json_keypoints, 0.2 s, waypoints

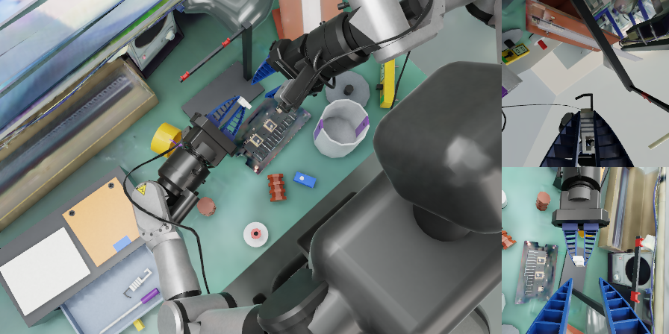R 358 -34 315, 35 52 -78, 84 19 51, 35. L 386 10 231, 19 -98 0, 82 15 55, 15. Camera 124 212 1202, 14 -13 -98, -67 -74 0
{"right": {"points": [315.4, -96.3, 408.1, 334.7, -39.1, 300.9, 380.7, -28.7, 328.6]}, "left": {"points": [363.3, 127.9, 231.0, 400.3, 12.7, 240.3, 371.3, 7.3, 220.9]}}

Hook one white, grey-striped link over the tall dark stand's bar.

{"right": {"points": [315.7, -96.5, 407.9, 335.4, -39.1, 301.0, 380.5, -29.0, 328.1]}, "left": {"points": [371.5, 112.9, 231.8, 403.4, -2.9, 241.1, 386.5, -6.6, 231.0]}}
